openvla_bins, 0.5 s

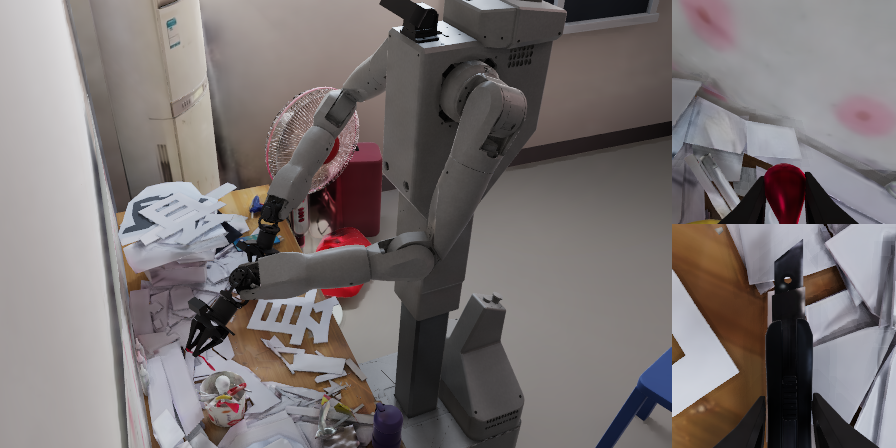R -264 155 2161, -32 92 23, -72 -39 58, 28. L -352 310 1617, -57 78 -27, -76 -38 53, 23. Base. Head 0 60. Camera 1411, 0 -83 -56

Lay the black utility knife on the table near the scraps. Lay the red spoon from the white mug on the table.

128 126 127 128 128 128 64 132 128 119 128 125 126 48 128 128 128 128 128
